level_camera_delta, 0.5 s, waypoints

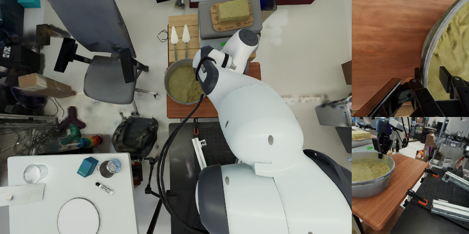R 127 735 271, -20 98 -3, -97 -20 -11, 33. Camera 844, -8 99 8, 100 8 0

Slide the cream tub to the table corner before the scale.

R502506504501499499467
